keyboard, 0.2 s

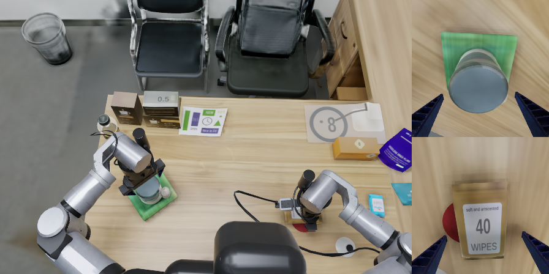R 346 1253 296, 0 100 0, 1 0 100, 103. L -225 1164 373, 0 100 1, 78 0 62, 103. Camera 1301, -1 90 43, 100 1 0

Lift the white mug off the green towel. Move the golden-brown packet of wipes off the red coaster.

R> f13 w1 L> f20
